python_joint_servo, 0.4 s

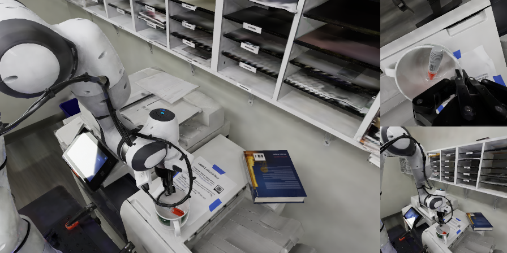R joints -14 16 3 -149 -7 165 27, 420 -63 76, -3 0 -100, 52 86 -1, 6. Camera 46 -489 864, 57 49 -65, 65 -76 0
arm.servo_j([-0.236, 0.276, 0.061, -2.608, -0.124, 2.878, 0.468])
arm.gripper.move(0.006)

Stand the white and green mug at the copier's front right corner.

arm.servo_j([-0.312, 0.293, 0.073, -2.680, -0.218, 2.995, 0.245])
arm.gripper.move(0.000)
